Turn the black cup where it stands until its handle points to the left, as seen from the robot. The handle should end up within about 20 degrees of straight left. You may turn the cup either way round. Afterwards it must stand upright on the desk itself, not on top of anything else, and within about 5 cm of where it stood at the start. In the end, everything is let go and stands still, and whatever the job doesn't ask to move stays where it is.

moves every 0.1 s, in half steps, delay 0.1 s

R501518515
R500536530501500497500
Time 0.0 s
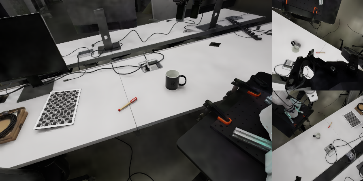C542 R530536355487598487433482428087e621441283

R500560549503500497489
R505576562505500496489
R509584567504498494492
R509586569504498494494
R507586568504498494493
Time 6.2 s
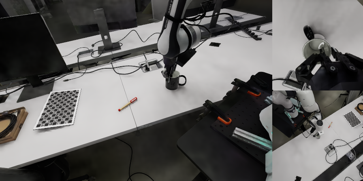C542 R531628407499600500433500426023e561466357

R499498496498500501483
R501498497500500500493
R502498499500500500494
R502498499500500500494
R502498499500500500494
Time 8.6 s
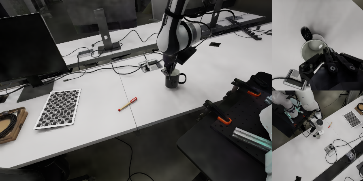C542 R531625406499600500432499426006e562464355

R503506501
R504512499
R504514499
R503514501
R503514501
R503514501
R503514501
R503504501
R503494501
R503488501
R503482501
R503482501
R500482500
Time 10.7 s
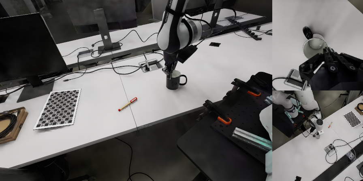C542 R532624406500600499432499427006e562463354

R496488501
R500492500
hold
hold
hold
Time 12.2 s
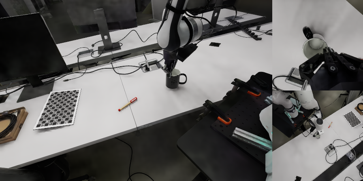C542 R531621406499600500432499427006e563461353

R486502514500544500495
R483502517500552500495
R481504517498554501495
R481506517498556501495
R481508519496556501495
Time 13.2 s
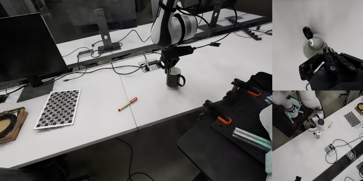C542 R529619411499600502401499483006e558462350

R491522522496558499495
R492522524498556501495
R493522524498556501495
R493522522497556499495
R495522521497556499495
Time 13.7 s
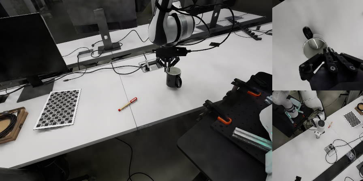C542 R529619414499600502401499516006e556463349

R495520521497556499495
R497522520497556499495
R498522520496556499495
R500522519496556501495
R501522521498556501495
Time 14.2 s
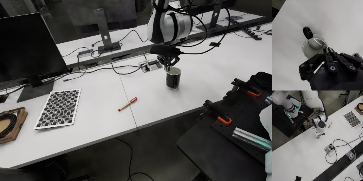C542 R530619417500600502415499552006e553464348

R502520518497556499495
R504520518497556499495
R502520516497556499495
R503522514498556501495
R505522513498556501495
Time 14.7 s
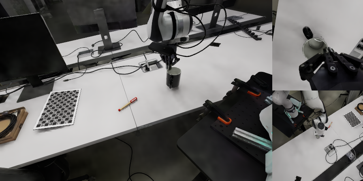C542 R532619420500600502439498579006e552466348

R507524513498554501495
R507524513496554499495
R507526513496554499495
R506528511498554501495
R501528510498540501495
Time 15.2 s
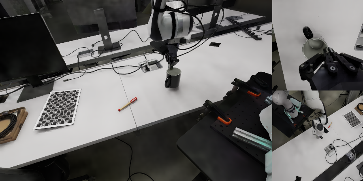C542 R535620421501600501470499595006e550467347

R498528507498532501495
R498528507497528499495
R496528508498520501495
R494528506498512501495
R492526507
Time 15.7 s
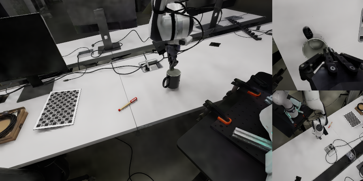C542 R537621421501600501489499599006e549468347

R492524507
R489520506
R489520506
R489520506
R489520506
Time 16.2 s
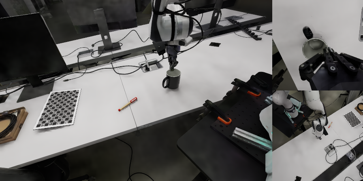C542 R537622422501600501491499600006e548469348

R491518505
R495514504
R496508501
hold
hold
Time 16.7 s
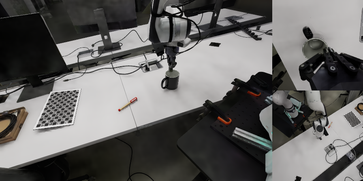C542 R536624422500600501492499600006e547471348

R502504499
R502504499
R502504499
R502504499
R502504499
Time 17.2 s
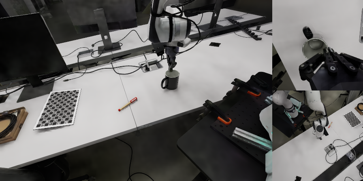C542 R536624422500600500491500600006e547471348

R502504499
R502504499
R502504499
R502504499499498498531
R504504499499498498531
R504502499499500498528
R500498500500500500518
R498490501501500502509
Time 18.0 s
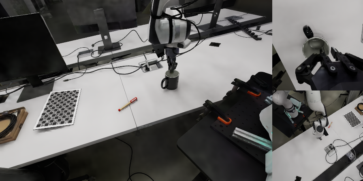C542 R536626422501600500490500600032e546472349

R496488501
R498490501
R499490498
R499490498
R501490497
R501492497
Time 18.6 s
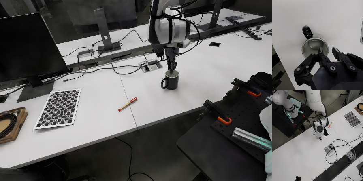C542 R536625423501600500490500600037e546472349

R503494497
R504478494500500500512
R506462494499500498512
R506428494499500498531
R503400490499500498522
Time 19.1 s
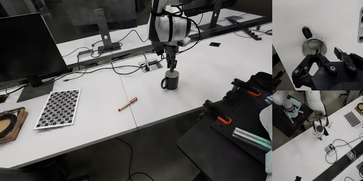C542 R536622424500600501490499599049e548470347

R502372487497502499537
R500354481497502499527
R501390478497504499517
R500434477497504499508
R503474478
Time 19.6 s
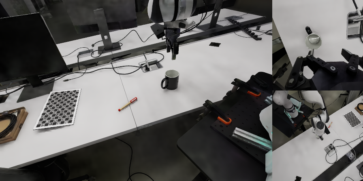C542 R536602425500600502489498599087e553459339

R505498483498502494500
R505504490498502494500
R502502495500502494500
hold
hold
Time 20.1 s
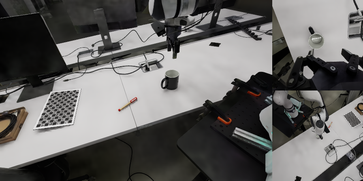C542 R536599422500600501490499599087e556456337

hold
R501502504
R501502504
R501502504
R499504503
R499504503
R499504503
R499502503
R499502503
R497500503
R497500503
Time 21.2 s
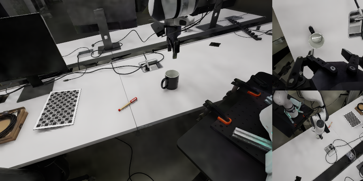C542 R536599422501600501490499600087e555456337

R497500503
R497500503
R497500503
hold
hold
hold
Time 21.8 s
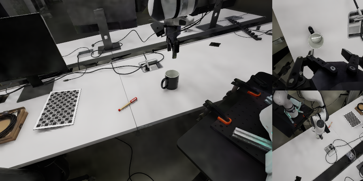C542 R536599422501600501490499600087e555456337

done
